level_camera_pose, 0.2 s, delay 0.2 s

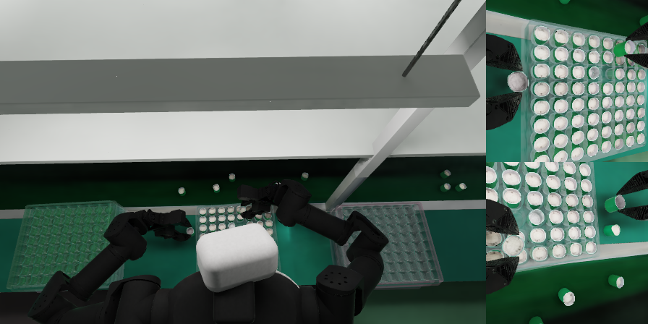R 4 1241 346, -50 86 1, 2 0 100, 30. L -212 1243 259, 51 86 3, 6 -1 -100, 30. Camera 1334, 0 91 41, 100 0 0
R501810336450586501502500600030 L447811315551586503506499400030

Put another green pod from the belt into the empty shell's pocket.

R500811327450587497495500600018 L438817313550586503507499400020
